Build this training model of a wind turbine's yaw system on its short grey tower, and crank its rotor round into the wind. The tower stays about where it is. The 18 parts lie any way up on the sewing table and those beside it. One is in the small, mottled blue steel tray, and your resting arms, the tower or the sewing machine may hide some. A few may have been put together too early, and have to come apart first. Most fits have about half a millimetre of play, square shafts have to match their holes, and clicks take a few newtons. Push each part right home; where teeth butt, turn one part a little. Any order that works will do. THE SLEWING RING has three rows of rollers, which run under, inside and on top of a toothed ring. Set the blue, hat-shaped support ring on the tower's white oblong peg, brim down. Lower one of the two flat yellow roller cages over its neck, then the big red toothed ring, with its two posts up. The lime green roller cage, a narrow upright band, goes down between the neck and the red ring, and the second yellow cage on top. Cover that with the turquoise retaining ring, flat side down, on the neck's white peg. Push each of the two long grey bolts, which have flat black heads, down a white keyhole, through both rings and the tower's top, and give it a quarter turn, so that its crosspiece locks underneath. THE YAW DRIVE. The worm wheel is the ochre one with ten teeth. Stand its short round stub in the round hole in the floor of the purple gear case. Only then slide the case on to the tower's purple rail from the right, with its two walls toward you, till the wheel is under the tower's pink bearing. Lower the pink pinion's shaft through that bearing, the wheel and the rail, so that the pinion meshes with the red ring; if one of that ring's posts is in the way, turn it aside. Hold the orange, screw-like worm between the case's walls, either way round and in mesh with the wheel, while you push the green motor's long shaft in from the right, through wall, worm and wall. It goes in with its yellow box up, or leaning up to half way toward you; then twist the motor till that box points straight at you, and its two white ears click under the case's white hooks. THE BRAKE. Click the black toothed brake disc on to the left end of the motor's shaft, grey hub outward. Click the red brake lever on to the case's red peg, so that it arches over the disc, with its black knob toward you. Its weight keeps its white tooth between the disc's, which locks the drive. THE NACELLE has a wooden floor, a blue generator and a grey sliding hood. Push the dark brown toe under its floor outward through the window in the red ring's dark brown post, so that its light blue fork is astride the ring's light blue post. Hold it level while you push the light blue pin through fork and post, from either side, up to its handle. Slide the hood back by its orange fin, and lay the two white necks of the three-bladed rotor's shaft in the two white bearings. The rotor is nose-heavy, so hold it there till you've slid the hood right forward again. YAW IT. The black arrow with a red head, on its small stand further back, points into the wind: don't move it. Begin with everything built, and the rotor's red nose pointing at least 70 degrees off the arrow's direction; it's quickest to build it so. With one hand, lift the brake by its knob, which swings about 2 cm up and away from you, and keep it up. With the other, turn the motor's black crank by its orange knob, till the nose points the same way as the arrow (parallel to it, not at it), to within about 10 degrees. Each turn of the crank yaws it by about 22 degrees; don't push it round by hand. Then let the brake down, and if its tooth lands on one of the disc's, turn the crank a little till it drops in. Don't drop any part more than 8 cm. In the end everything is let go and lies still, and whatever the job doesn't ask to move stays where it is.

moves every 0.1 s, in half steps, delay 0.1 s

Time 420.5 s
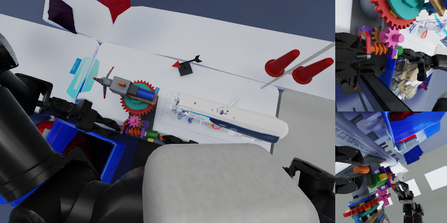C578 R490698261408510537507409541019e608631216 L444680266569566471484474405015e406561289

R506492531
R507488533
R506488531
R505484526
